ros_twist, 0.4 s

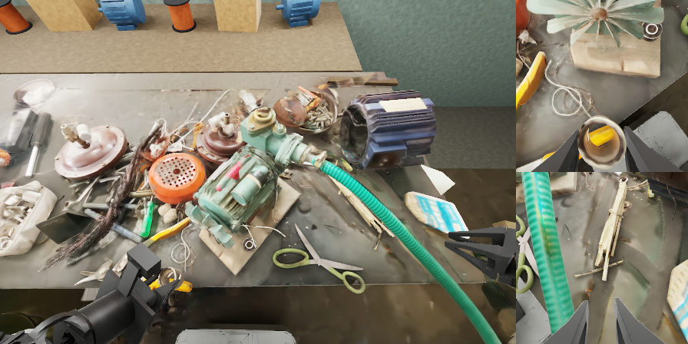R 414 -489 123, 48 62 -62, 70 -69 -16, 21. L 342 69 114, 48 -33 -81, -56 -83 0, 35. Camera 321 -110 556, 50 2 -87, 1 -100 -1

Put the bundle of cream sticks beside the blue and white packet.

right_twist: {linear: {x: 0.093, y: 0.017, z: -0.052}, angular: {x: 0.12, y: 0.03, z: -0.04}}
right_gripper: {position: 0.022}
left_twist: {linear: {x: 0.000, y: 0.000, z: 0.000}, angular: {x: 0.00, y: 0.00, z: 0.00}}
left_gripper: {position: 0.000}
